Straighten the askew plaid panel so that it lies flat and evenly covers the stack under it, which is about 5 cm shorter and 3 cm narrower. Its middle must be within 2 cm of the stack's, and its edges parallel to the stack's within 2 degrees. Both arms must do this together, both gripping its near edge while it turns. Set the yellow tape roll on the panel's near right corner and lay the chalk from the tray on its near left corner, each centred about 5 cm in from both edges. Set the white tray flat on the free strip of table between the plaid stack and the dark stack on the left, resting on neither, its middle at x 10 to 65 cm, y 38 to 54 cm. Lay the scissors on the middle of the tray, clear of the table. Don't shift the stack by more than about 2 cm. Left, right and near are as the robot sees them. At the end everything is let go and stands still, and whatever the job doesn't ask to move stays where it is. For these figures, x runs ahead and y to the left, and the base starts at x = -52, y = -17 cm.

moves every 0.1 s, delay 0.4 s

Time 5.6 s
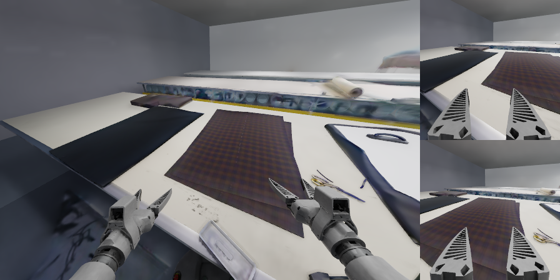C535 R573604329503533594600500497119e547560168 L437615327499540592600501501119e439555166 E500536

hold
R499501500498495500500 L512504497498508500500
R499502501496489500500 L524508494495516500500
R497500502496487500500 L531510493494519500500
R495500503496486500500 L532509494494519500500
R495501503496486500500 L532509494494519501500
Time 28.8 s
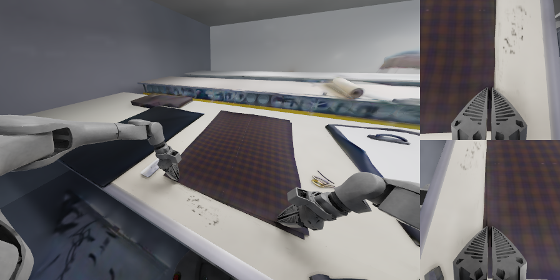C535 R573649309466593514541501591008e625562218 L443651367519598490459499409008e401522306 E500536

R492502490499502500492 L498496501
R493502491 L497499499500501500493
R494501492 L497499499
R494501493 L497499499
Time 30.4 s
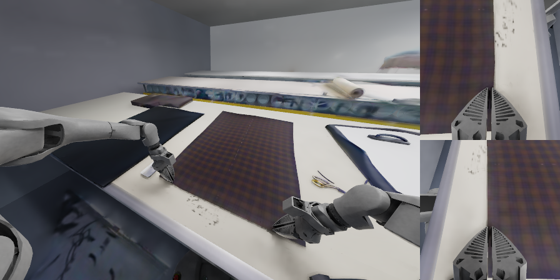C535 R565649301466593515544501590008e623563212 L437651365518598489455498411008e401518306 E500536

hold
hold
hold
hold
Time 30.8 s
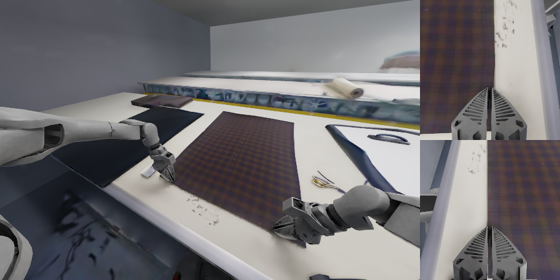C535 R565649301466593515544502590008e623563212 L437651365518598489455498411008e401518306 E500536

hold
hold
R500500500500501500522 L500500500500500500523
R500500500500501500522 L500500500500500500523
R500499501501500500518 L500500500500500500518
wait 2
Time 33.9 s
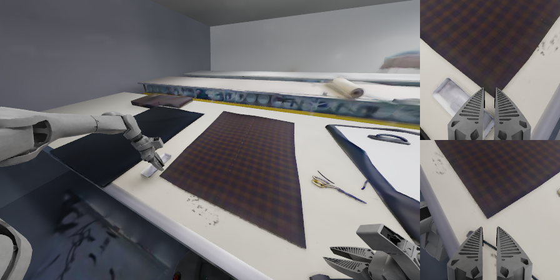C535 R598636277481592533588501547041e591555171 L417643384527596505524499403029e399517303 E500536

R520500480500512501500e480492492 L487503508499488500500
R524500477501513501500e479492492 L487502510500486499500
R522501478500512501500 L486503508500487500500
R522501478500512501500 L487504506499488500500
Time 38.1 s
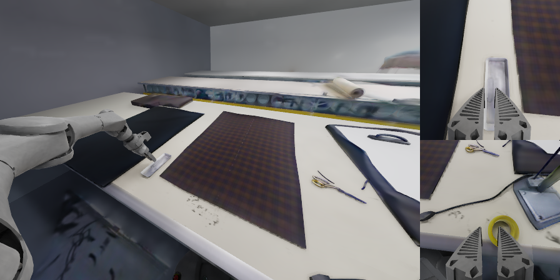C535 R645639231511592538594503467046e562552163 L393646404515595528590498457029e404524309 E500536

R501509500e500497499
R501508500e501496499
R499507500
R498506500
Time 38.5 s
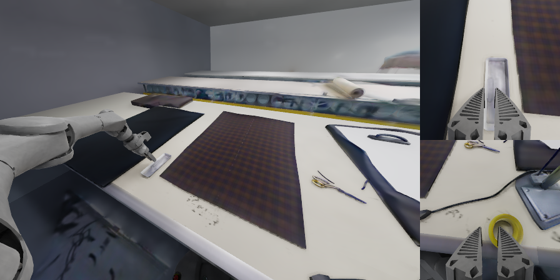C535 R644643232511592538594503467046e562553163 L393646404515595528590498457029e404524309 E500536

R499506500
R499506500
R500505500500500499461
R500503500500500499461
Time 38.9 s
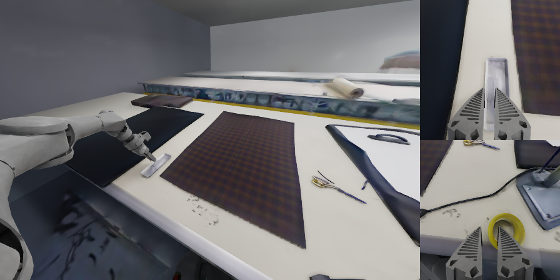C535 R645646232511592538594503467046e562553163 L393646404515595528590498457029e404524309 E500536

R500501500500499499479e501496499
R500501500499499499491e502495498
R499501500499500500491
R497501500500500501491
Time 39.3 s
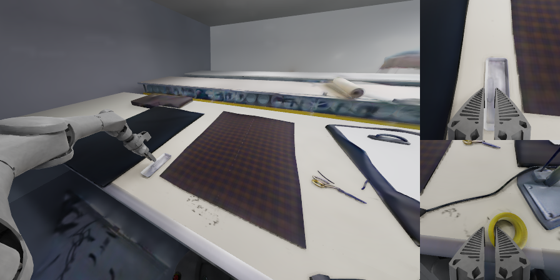C535 R644648232511592538594503466023e562554164 L393646404515595528590498457029e404524309 E500536

R498501500
hold
hold
hold
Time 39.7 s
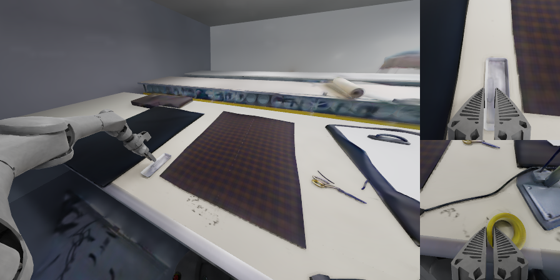C535 R645648232512592538594501467017e562553163 L393646404515595528590498457029e404524309 E500536

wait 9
R499490500 L500494500
R499479500 L500489500
R495475502499497499490 L513491499500507501507
R489478507499494500490 L527496497499515502507
R482486514499491500490 L535497497498519501508
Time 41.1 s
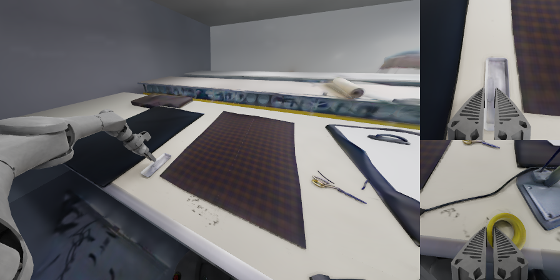C535 R645647232512592538594502467017e562553163 L394646403515595528590498457029e404524309 E500536

R478495518499488500490 L536496498498519501506
R475500522500486500490e507484496 L537496499499519502507
R476500522500485499490e509484497 L537496498499519502505
R476499522500485499490 L537497497498519502508
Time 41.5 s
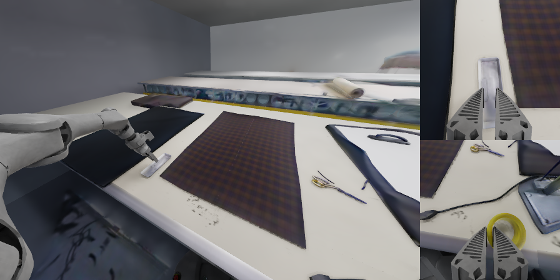C535 R641639235509592539596502472017e563548162 L400644401517596524584498446035e404522308 E500536

R476500522499485499490 L537497497498519502506
R475500523499485499490 L538497497499520502509e507500505
R474500524500485499490 L537497497500520502507e507501504
R474500524500486499490 L538502492499519502510
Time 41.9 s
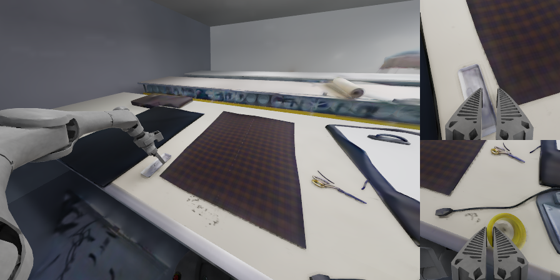C535 R631639243501591540600503490017e565543161 L413644398520597515567498426043e407520310 E500536

R474500524500486500490 L537501492498519503507
R474501523500485500490 L539498495499520503510
R474501523500485499490 L539498495500520503507
R473500525500485499490 L539498494500519503510
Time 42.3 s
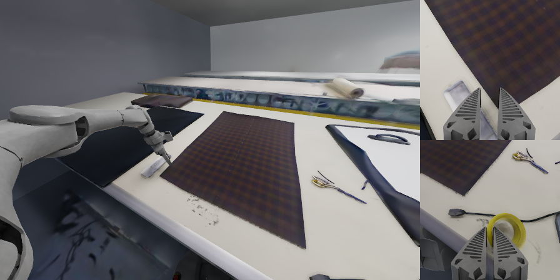C535 R621639253494592540599502510017e570542161 L427643396519598508545499411053e411519313 E500536

R473501525500485499490 L538498493500519503508
R473502524499486499490 L539498493500520503510
R473501525500486499490 L539498493500520503507
R474501526500485499490 L539498492500520503510
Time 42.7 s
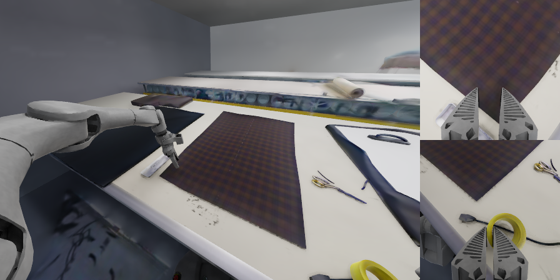C535 R610639262486591538595502530017e578542162 L441644393515599501520498402064e416518316 E500536

R474501526500486499490 L539499491500520503508
R484501517500491500490 L525499495501512501500
R484500517500491500490 L525499495501512501507
R479501521500489499490 L529499494501516503506
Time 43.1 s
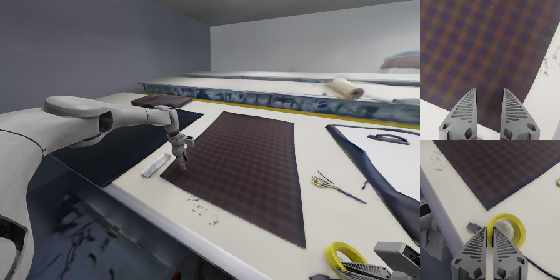C535 R599639272479592534588502548017e589544166 L456644389511599498494498400075e423517318 E500536

R483501516500491499490 L524499494500512502500
R484500517501491499490 L525499494501512501507
R479501521501489499490 L530500493502516502507
R486501516500492499490 L525499494501512502500e519493503
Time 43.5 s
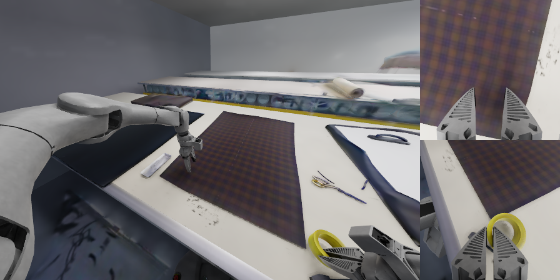C535 R591640280474592530580503560017e600547173 L467644386507600496474498403084e428516320 E500536

R488501515500492499490e521503524 L523499495501511502506e520492502
R485502515500492500490 L527497496501512501506
R484503515500492500490 L527498495501512501500
R491502510500495500490 L514499497501507501500
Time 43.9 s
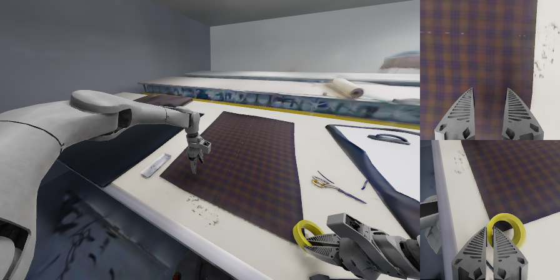C535 R583640286470592527571502570017e609551182 L476644383503600497457498410090e435515321 E500536

R496505505 L511499497501506500506
R498508502 L512499498501507501506
R499508503 L513499497501507501500e515493500
R499507504 L510499498501505501500e514493500
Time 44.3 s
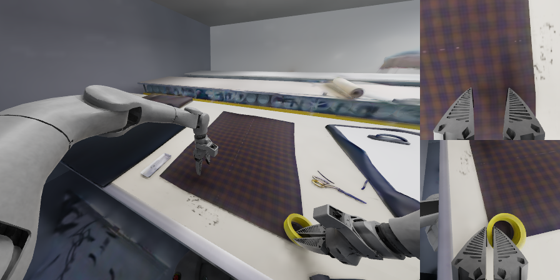C535 R578641292468592524563502577017e616553191 L485644381500600497445498417095e441514322 E500536

R499505504 L511496500501504500500
R500504504501499499490 L511498498500504499500
R501504504 L508499498500503499500
R501504504 L507499499500503500500
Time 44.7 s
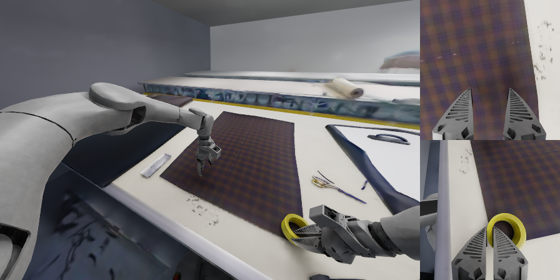C535 R577644292467592523563503578017e617553193 L488645380498600499438498421100e445513322 E500536

R500503503 L507499499500503500500e510495499
R500503503 L506500499500503500500e510495499
R501502503 L506497501
R502501503 L504498500
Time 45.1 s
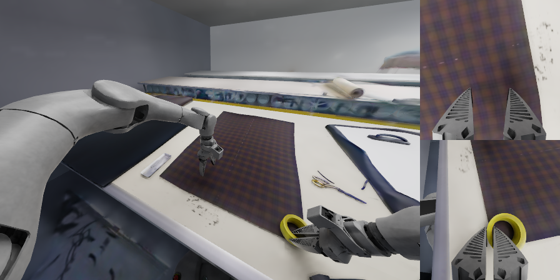C535 R577645292467592522562503578017e618554193 L492644379499600499435498424100e447512322 E500536

R502501503 L502499499
R501500502 L502499499
R501500502 L502499499
L502499499
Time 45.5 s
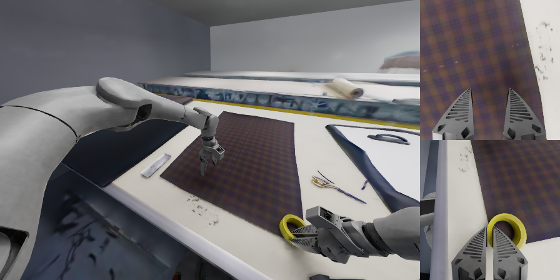C535 R577646293467592523562503578016e618554194 L493644379498600499433498426100e449511322 E500536

hold
hold
hold
hold
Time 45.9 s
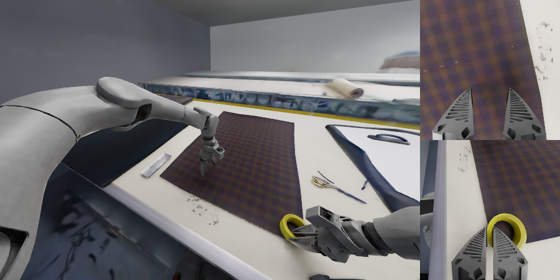C535 R577646293468592523562502578016e618554194 L493644379498600499433498426100e449511322 E500536

R500500500500499500528
R500500500500499500528
R500500499500500500521
R500500499500500500505
hold
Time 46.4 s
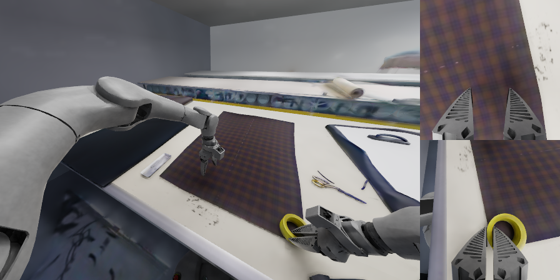C535 R577646293468592523562502578019e618554194 L493644379498600499433498426100e449511322 E500536

hold
hold
R500482500
R500464500
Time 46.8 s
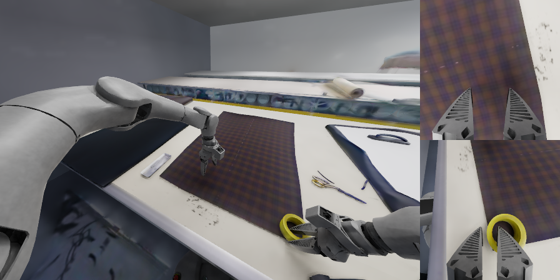C535 R577646293468592523562502579042e618554194 L493644379498600499433498426100e449511322 E500536

R499469510498497499500
R499480522496494497500
R501488520498496497500
R502497524499496497500
R504504530497494496500
R505505535497493495500
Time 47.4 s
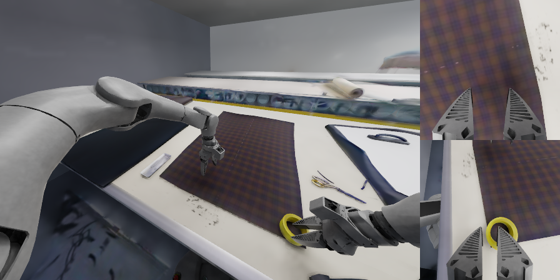C535 R577636296468593521559502581042e621553199 L493644379498600499433498426100e449511322 E500536

R511503533497495495512
R518503531497497495512
R520504529497497496507
R521504527498498496510
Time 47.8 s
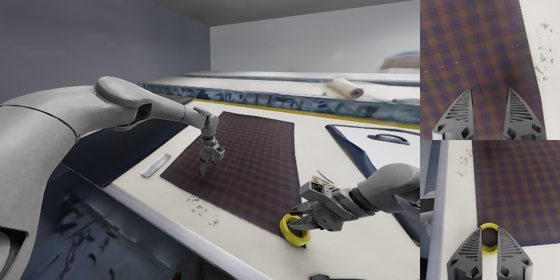C535 R579636307472595516553501585042e628552217 L493644379498600499433498426100e449511322 E500536

R525503525498499496509
R527503524498500496506
R517502516
R519501514499501498500
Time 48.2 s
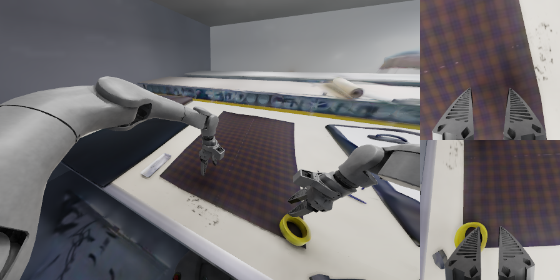C535 R587638319478597511549502587054e631548234 L493644379498600499433498426100e449511322 E500536

R527502515498502498500
R533493530502503497500
R519488529504501498500
R520491524502502498500
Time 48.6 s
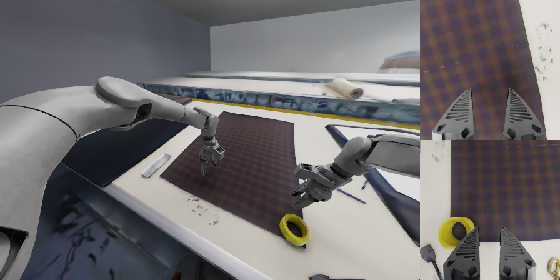C535 R596640325482598507549503587061e631545241 L493644379498600499433498426100e449511322 E500536

R528496520500503498500
R534490531503503497500
R521491523503502498500
R521491521502503499500
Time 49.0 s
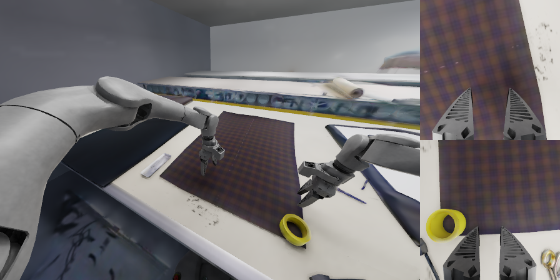C535 R606642329486599504552504586061e631549245 L493644379498600499433498426100e449511322 E500536

R529498516500503498500
R535492525501504497500
R521490521502503499500
R518488524504503500500
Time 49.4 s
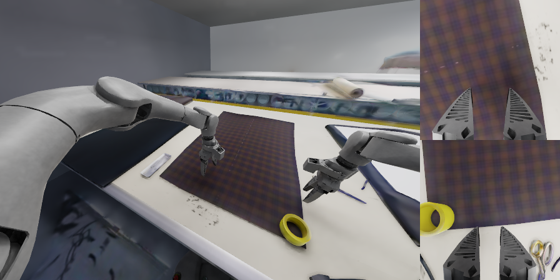C535 R616643334489599504555503584061e631551249 L493644379498600499433498426100e449511322 E500536

R528497516501504499500
R533500515499505499500
R518497514501503500500
R519494517502503499500
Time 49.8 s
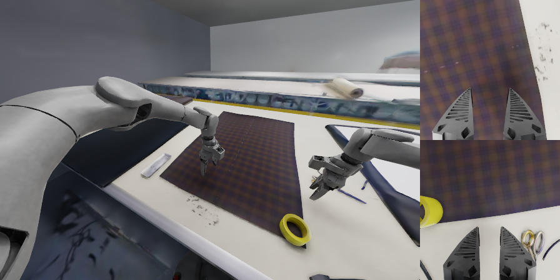C535 R628643339492600503558502581061e630553254 L493644379498600499433498426100e449511322 E500536

R529498513500504499500
R534495517500505499500
R522490518502504499500
R520488521503504499500
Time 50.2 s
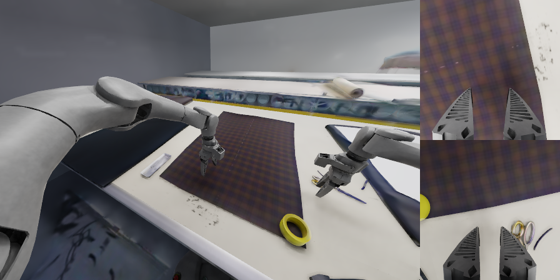C535 R639644342495600502563502578061e629556258 L493644379498600499433498426100e449511322 E500536

R528497514501504499500
R532495517501505499500
R521493516501503500500
R516491517502502500500
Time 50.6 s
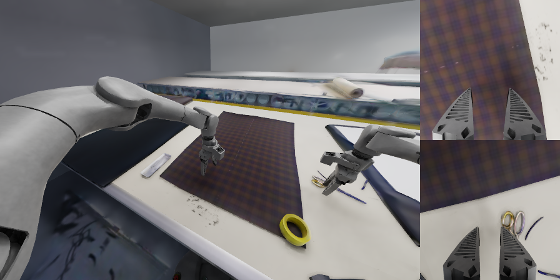C535 R650645344497600500567502574061e628555265 L493644379498600499433498426100e449511322 E500536

R515494515502503500500
R514497511
R512497509500502499500
R510497508
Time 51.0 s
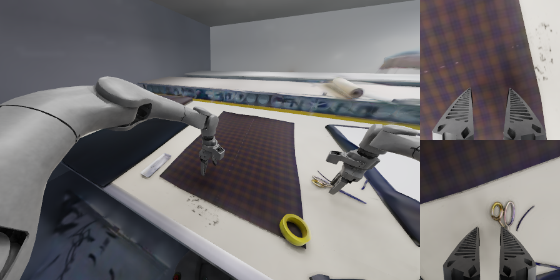C535 R662645348498600499571502571061e625554273 L493644379498600499433498426100e449511322 E500536

R507496509
R505498506
R505499504500501500500
R505499503
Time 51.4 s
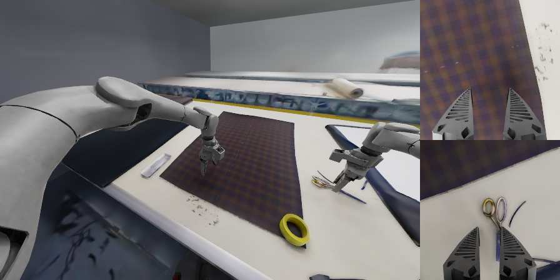C535 R667645349499600498573502568061e623554278 L493644379498600499433498426100e449511322 E500536

R504497506
R503498506501501500500
R500499505
R499499503
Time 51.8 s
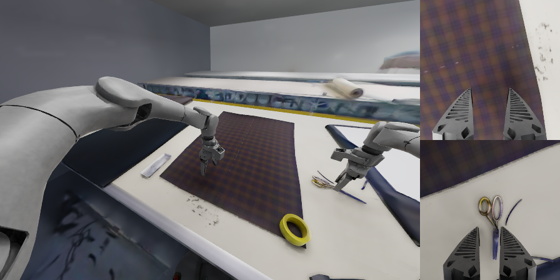C535 R670645350500600498574502568061e621554282 L493644379498600499433498426100e449511322 E500536

R500499502
R500499502
R499499502
R499499503
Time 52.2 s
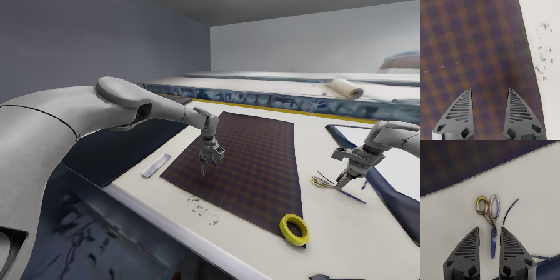C535 R671645351500600498574501567061e620553285 L493644379498600499433498426100e449511322 E500536

R499499502
hold
hold
hold
hold
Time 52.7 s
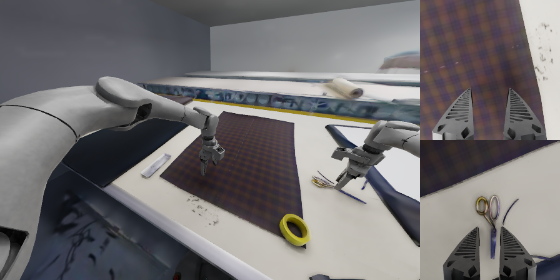C535 R671645351500600498574501567061e620553285 L493644379498600499433498426100e449511322 E500536

R503512501
R506524502
R501522503
R497514503e481506518
R499507501499499500460
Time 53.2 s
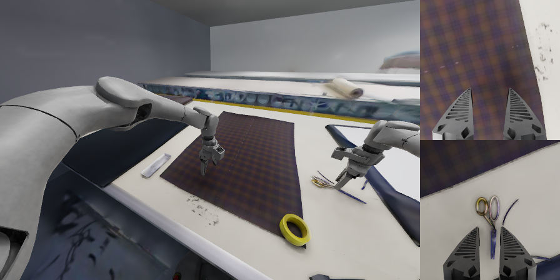C535 R672646352500600499575501566061e618554287 L493644379498600499433498426100e449511322 E500536

R498506496498499501460
R500502498499499501460e502500498
R501501498499499500481e504499496
R501501499499499500481
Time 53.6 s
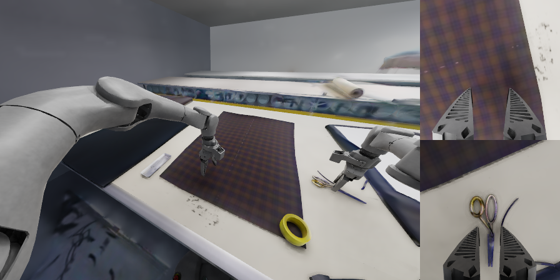C535 R673651353500600500575500566052e611557294 L493644379498600499433498426100e449511322 E500536

R501500499499499500482
R500489499
R499477500
R502470500
